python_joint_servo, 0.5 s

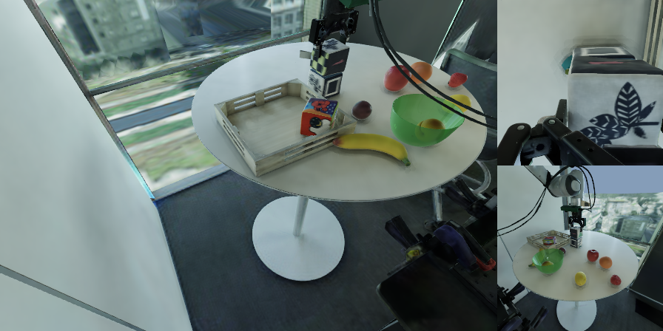R joints 2 39 -3 -78 3 118 0, 732 -2 133, -1 0 -100, 1 100 0, 85. Camera 162 535 449, 63 -26 -73, -45 -89 -7
arm.servo_j([0.035, 0.680, -0.055, -1.358, 0.047, 2.052, 0.002])
arm.gripper.move(0.085)

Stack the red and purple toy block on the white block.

arm.servo_j([0.040, 0.615, -0.048, -1.375, 0.037, 2.004, -0.032])
arm.gripper.move(0.088)
